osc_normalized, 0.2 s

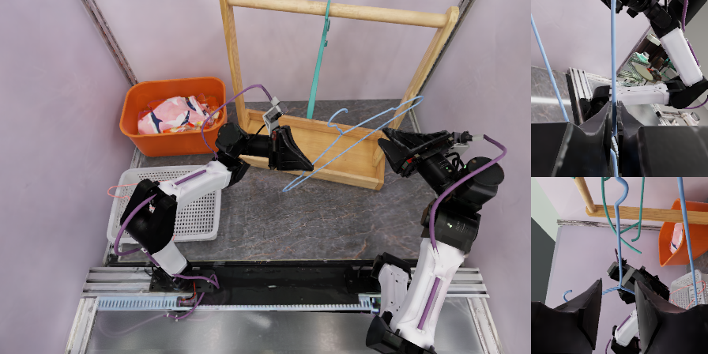R 223 -240 440, 90 43 3, 4 -1 -100, 34. L 211 -71 352, -27 -94 19, -77 34 54, 4. Camera -175 10 956, 50 3 -86, 1 -100 -3

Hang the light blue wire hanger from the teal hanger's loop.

[0.000, 0.000, 0.000, 0.004, -0.006, -0.001, 0.20, 0.000, 0.000, 0.000, -0.005, 0.004, 0.000, 1.00]
